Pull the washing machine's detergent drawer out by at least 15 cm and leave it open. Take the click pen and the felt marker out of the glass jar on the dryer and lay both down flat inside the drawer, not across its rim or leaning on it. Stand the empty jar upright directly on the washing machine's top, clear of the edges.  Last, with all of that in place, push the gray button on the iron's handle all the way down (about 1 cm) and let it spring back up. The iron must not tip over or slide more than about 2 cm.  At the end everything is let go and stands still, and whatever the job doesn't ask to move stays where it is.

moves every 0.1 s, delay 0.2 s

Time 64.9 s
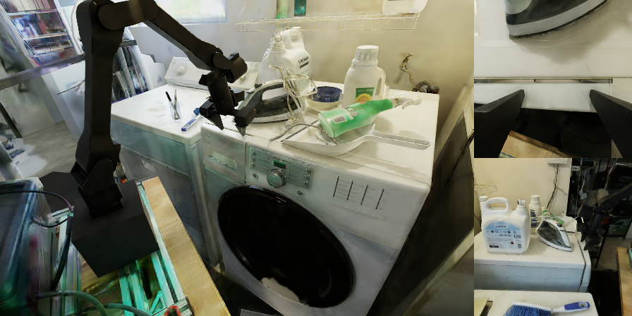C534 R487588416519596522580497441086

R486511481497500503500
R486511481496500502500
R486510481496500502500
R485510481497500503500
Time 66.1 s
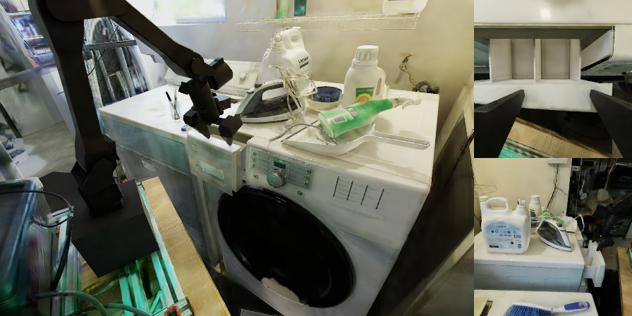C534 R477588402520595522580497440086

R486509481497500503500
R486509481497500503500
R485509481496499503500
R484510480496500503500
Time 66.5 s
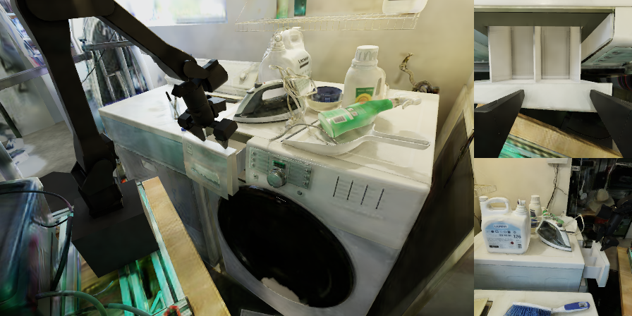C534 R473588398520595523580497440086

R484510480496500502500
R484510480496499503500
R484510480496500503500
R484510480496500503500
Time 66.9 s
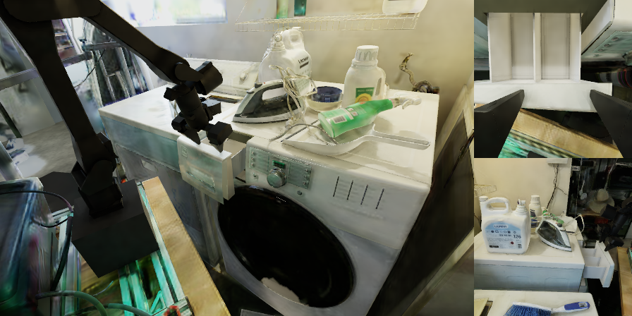C534 R470588393521595523580497440086

R484510480496499503500
R484510480496499503500
R484510479496500503500
R483511479496500503500
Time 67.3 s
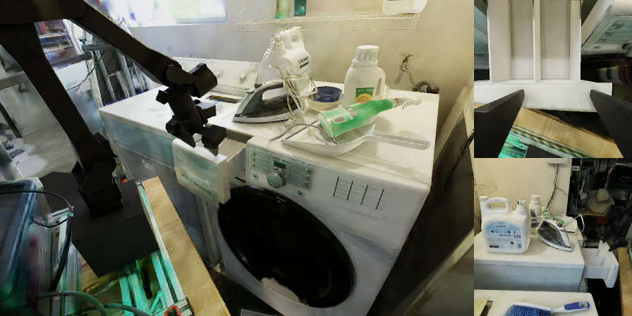C534 R467588390521595523580497440086

R484511479496500503500
R484511480496500503500
R485512481496500503500
R487512484496500503500
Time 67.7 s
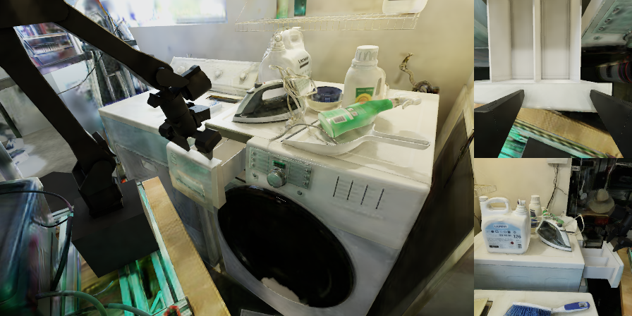C534 R463588384521595523580497440086

R490512487496499503500
R492512490496499503500
R492506491496500503500
R492500491496500502500
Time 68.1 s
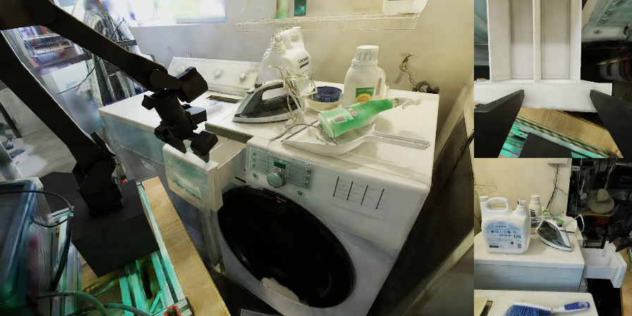C534 R462588382520595523580497440087

R493494492497499502500
R495491493497500502500
R495490495497500502500
R499486499
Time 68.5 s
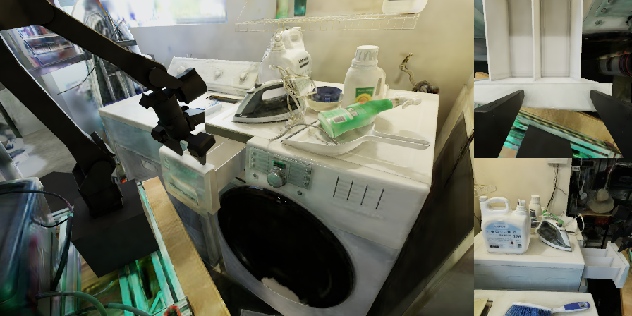C534 R458588378516597516581497441087

R501486501
R501492500
R500498500
hold
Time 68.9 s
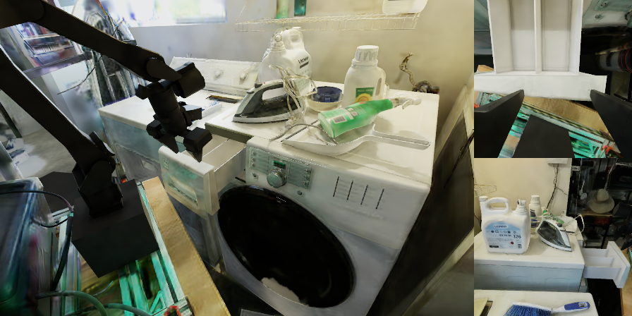C534 R458584377515598515581497441087

hold
R502499503501500500500
R506499511502498498500
R511497523504495495500
R516495536506492492500
R517494547508490491500
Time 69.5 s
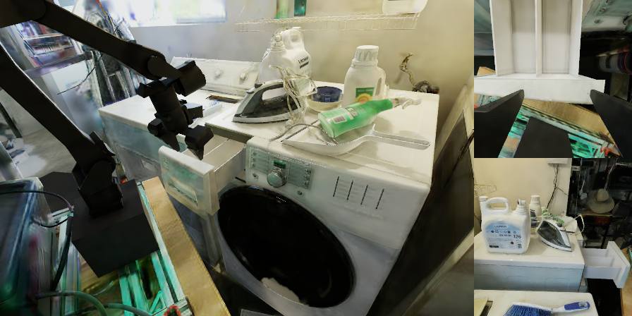C534 R460583382517597518583496444087

R517492558510489489500
R514491569512487488500
R509489578514486488500
R501488585516484488500
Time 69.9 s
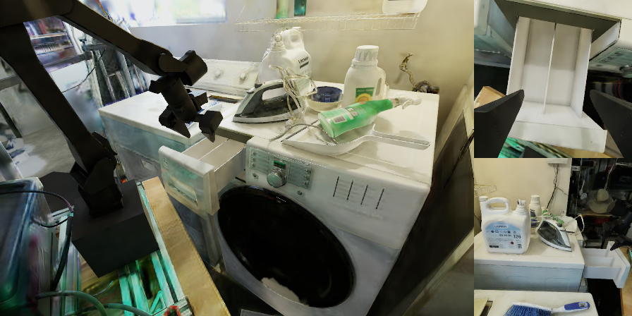C534 R467582403527590533589490456087

R492486590518484488500
R480486593519483489500
R470485592519483490500
R459485588520483491500
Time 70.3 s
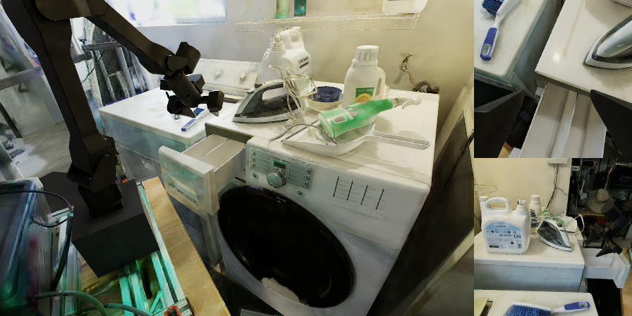C534 R466579438530575559595483474087

R451485581520484492500
R444486573520485494500
R441487564519486495500
R439490552517487497500
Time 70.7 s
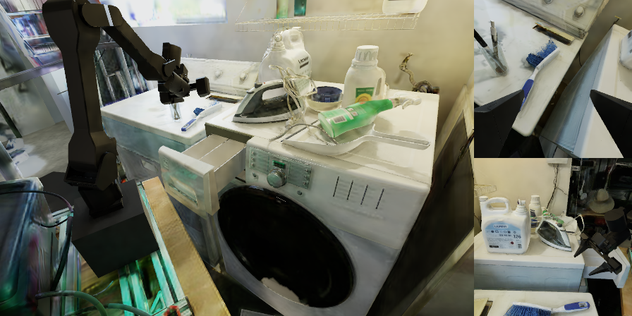C534 R452576468522555580597478488087

R442490542516489498500
R448492532514490499500
R456494523511492499500
R466495516508494499500
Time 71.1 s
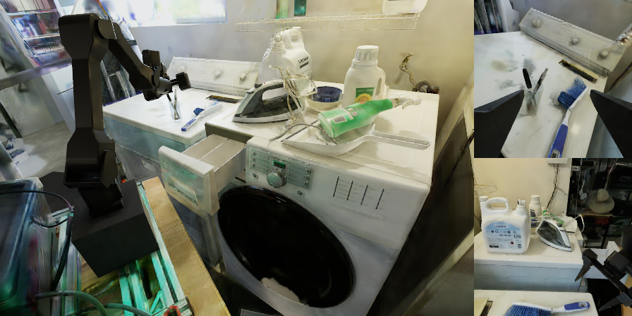C534 R426574490507532594597475501087

R480497509505497500500
R493499503
hold
hold
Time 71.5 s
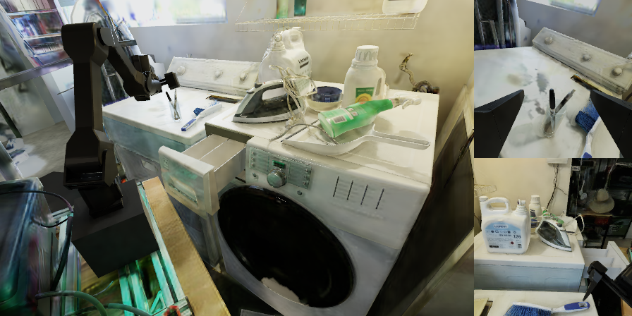C534 R417573495502525597596474504087

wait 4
R499505504503499500460
R500510507505500499460
R500512507506500499474
R501510506506500499500
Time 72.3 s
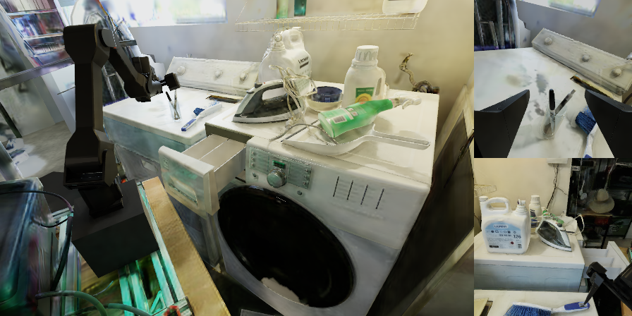C534 R418575497503522598596474503050

R499508506506499499509
R499509505505499499500
R499507506504500499481
R500505506502500500481
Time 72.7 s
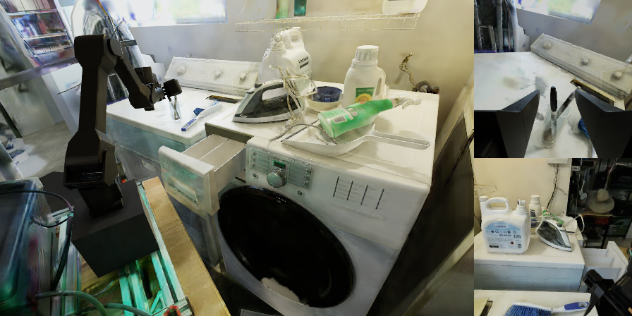C534 R418579499502514599596472502046

R501503507502500500493
R501503506501500499507
R499504505501500499500
R501504505
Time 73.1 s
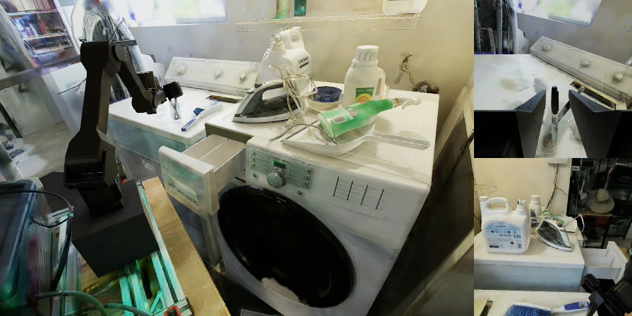C534 R418581502502511599596472501026

R500503505
R500503504501500500500
R500502504
R500502504
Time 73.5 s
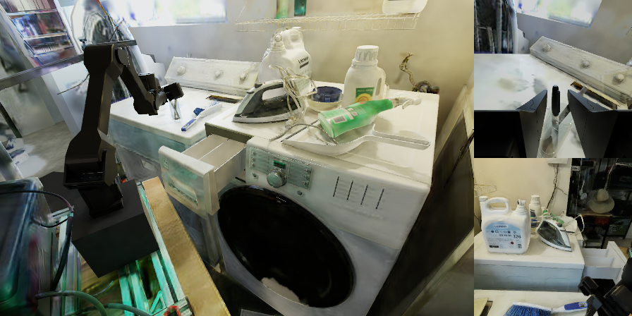C534 R418583504502510599596471501026

R500502503501499500500
R499502503
R500504503
R500503504501500500500
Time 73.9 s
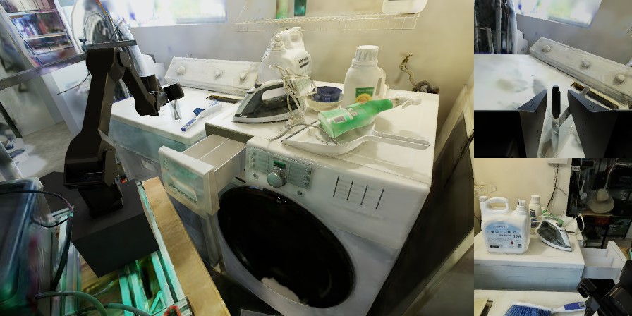C534 R418584505502509600596471501026

R500503504
R500502504
R500502503501500500500
R499501502501500500473
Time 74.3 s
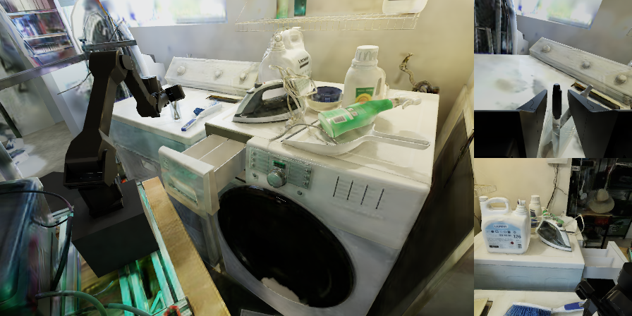C534 R418585507502508600596471500026

R500500500501500500473
R500499500500500500488
R500500500500500500492
R500500500500500500492
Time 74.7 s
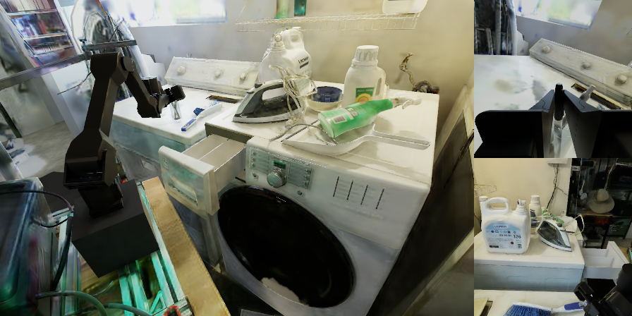C534 R418585507502507600596471500008

R500499500500500500492
hold
hold
hold
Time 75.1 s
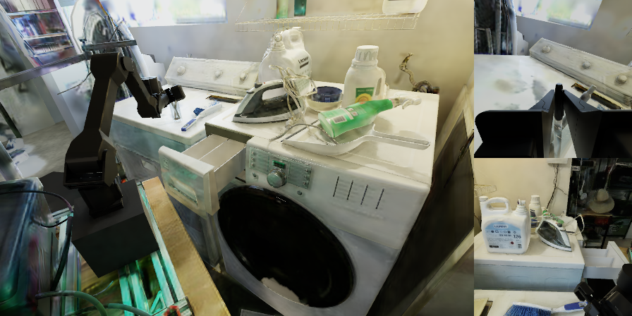C534 R418585507502508600596471500008

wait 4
R498490502
R492467505
R485439505
R482423502
R483427497
R489450495
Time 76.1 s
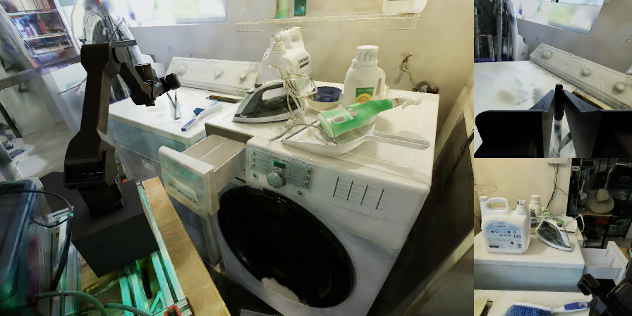C534 R413565509502508600596471501008

R495479497
R500497499
hold
hold
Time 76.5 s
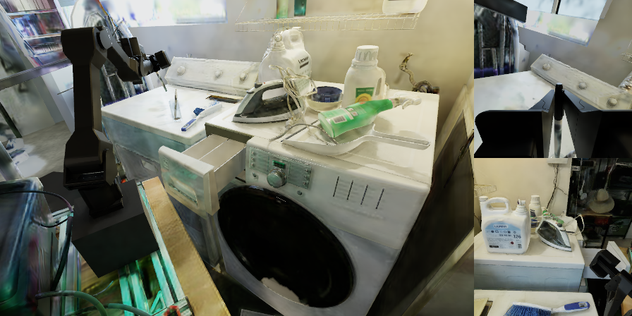C534 R410553508502508600596470501008

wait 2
R503502500
R513503498497502500492
R527508495493504500492
R542512491490507501492
R554514486487509502492
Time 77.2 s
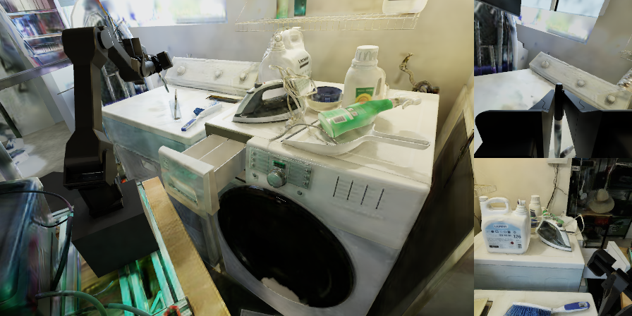C534 R415554507505512599596470499008

R561518479484510502492
R568520470483511503492
R572522461481513505492
R572523451480514506492
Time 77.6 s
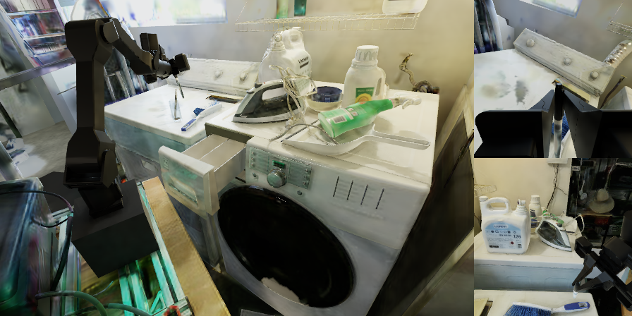C534 R439560497517532593596472492008

R570523441479515508492
R565523432479516510492
R557522425479517511492
R548520420480517512492
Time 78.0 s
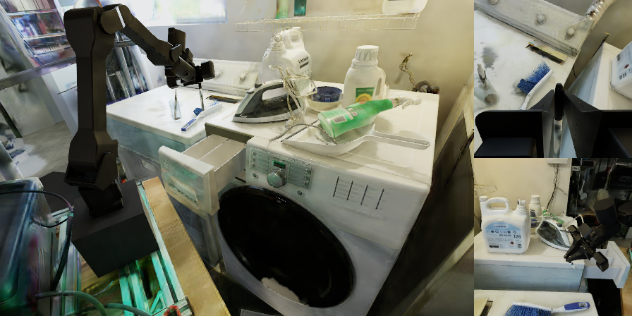C534 R466568473530559575595479478008

R539518418481516513492
R529515418483516513492
R520511421484516513492
R510509427486514513492
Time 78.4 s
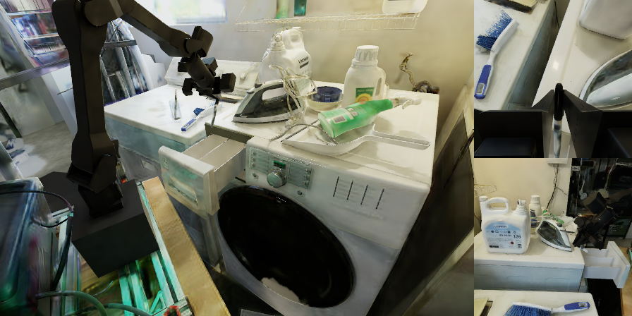C534 R480573440532581548591487461008

R504507435488513513492
R499504445490511511492
R497502455492509509492
R496501468495507506492
